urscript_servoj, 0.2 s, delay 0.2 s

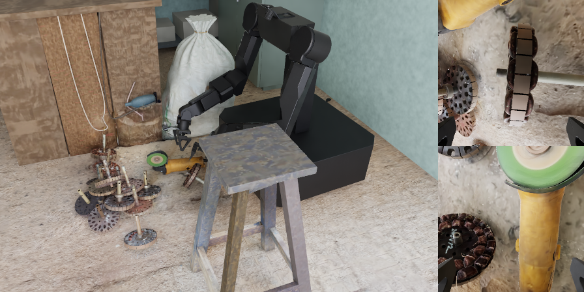R joints -13 12 19 -67 -36 -15 56, 543 -184 161, 29 22 -93, -12 -96 -27, 100. L joints 24 -8 -62 66 -42 -39 -25, 501 -26 151, 44 -27 -86, -73 45 -52, 95. Torso joints 300. Base. Camera 1051 1411 1298, -34 -75 -56, -91 41 0
servoj([-0.2255, 0.2107, 0.3297, -1.1757, -0.6285, -0.2543, 0.9763]) # right
rq_move(1) # right
servoj([0.4240, -0.1363, -1.0859, 1.1599, -0.7324, -0.6737, -0.4332]) # left
rq_move(14) # left
set_torso([0.300])
set_base([0.000, 0.000, 0.0000])

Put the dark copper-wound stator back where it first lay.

servoj([-0.2255, 0.2114, 0.3571, -1.2205, -0.5860, -0.2854, 1.0145]) # right
rq_move(0) # right
rq_move(13) # left
set_base([0.000, 0.000, -0.0004])
